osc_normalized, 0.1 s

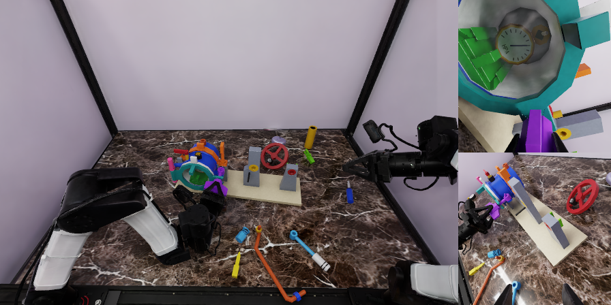R 262 -328 217, 45 76 -47, 67 -63 -39, 42. L 293 40 94, 99 -15 -2, -3 -33 95, 29. Camera -173 -25 634, 76 3 -65, 2 -100 -2

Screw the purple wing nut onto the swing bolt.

[0.000, 0.000, 0.000, 0.000, 0.000, 0.000, 0.11, 0.010, -0.005, -0.006, 0.050, -0.008, -0.003, 0.50]
